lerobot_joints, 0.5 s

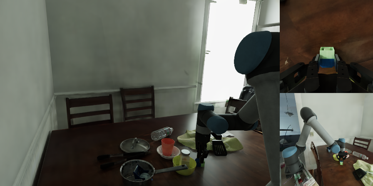R joints -228 -62 114 -142 -90 91, 461 -313 45, 0 0 -100, -65 76 0, 29. Camera 196 566 593, 60 -77 -22, -78 -62 2
{"j1.pos": -228.0, "j2.pos": -62.2, "j3.pos": 113.8, "j4.pos": -141.6, "j5.pos": -89.9, "j6.pos": 91.5, "grip.pos": 34}

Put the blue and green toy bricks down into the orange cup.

{"j1.pos": -228.0, "j2.pos": -63.8, "j3.pos": 113.6, "j4.pos": -139.7, "j5.pos": -89.9, "j6.pos": 91.5, "grip.pos": 0}
